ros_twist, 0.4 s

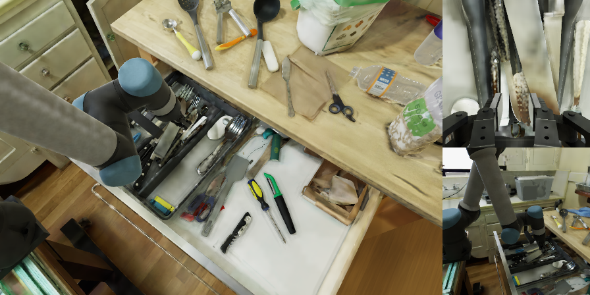R 498 -68 -104, 27 4 -96, -2 100 3, 28. Camera 232 -451 612, 35 29 -89, 64 -76 1

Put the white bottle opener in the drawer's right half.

twist: {linear: {x: 0.045, y: -0.094, z: -0.008}, angular: {x: -0.05, y: -0.19, z: 0.01}}
gripper: {position: 0.028}
